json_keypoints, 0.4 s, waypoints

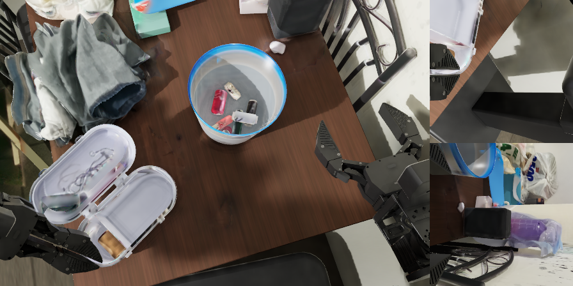R 376 -243 141, 96 11 -27, 11 -99 0, 108. L 207 230 88, -44 -63 -65, -76 64 -10, 6. Camera 159 29 777, 29 -5 -95, -18 -98 0
{"right": {"points": [260.8, -256.1, 173.6, 368.4, -179.5, 141.4, 382.8, -306.5, 141.2]}, "left": {"points": [259.4, 305.3, 165.6, 197.1, 238.5, 86.6, 217.1, 221.8, 89.3]}}

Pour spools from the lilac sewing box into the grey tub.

{"left": {"points": [259.9, 309.0, 142.2, 188.6, 246.1, 66.5, 218.6, 221.8, 68.3]}}
